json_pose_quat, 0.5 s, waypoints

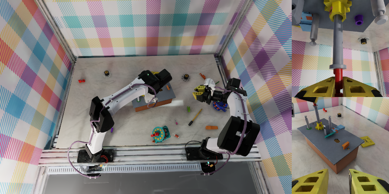R 289 -256 210, 45 84 -30, 88 -47 0, 23. L 345 36 220, 64 30 -71, -42 91 0, 7. Camera -162 21 959, 49 -1 -87, -2 -100 -1
{"right": {"position": [0.289, -0.256, 0.210], "rotation": [0.303, -0.691, -0.415, -0.508], "gripper": 0.023}, "left": {"position": [0.345, 0.036, 0.220], "rotation": [0.373, -0.199, 0.902, 0.082], "gripper": 0.007}}

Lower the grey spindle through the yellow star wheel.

{"right": {"position": [0.290, -0.256, 0.210], "rotation": [0.303, -0.691, -0.416, -0.508], "gripper": 0.024}, "left": {"position": [0.346, 0.036, 0.203], "rotation": [0.372, -0.203, 0.902, 0.082], "gripper": 0.000}}
